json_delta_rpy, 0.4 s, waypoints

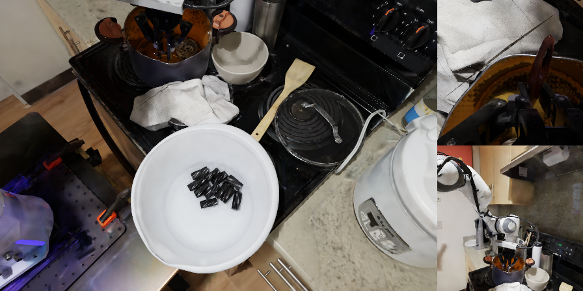R 506 34 125, -29 -12 -95, -43 90 1, 16. Camera 187 -409 660, 35 29 -89, 65 -76 0

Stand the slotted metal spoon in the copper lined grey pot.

{"arm": {"position": {"x": 0.1, "y": 4.6, "z": 1.7}, "rotation": {"roll": -0.5, "pitch": -0.4, "yaw": -0.3}, "grip": 0.01}}
